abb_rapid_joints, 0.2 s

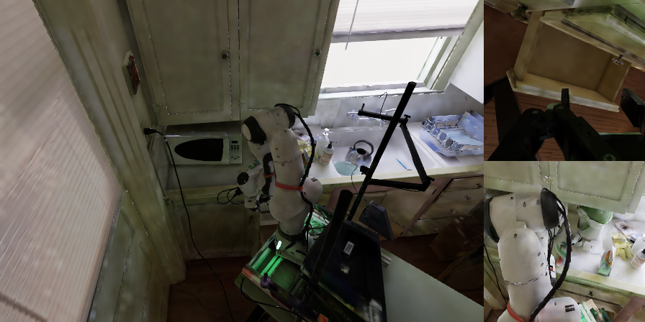R joints -12 25 -11 -155 -90 161 -92, 250 -139 -64, -16 -36 -92, -30 -87 39, 58. Camera -270 655 1197, 48 -55 -69, -76 -65 0
MoveAbsJ [-12.0,24.9,-10.6,-155.1,-90.1,161.4,-92.3], vmax, fine, tool0;
g_MoveTo 57.6;

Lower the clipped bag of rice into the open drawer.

MoveAbsJ [-13.5,3.3,-12.8,-162.9,-78.2,157.4,-92.4], vmax, fine, tool0;
g_MoveTo 57.9;
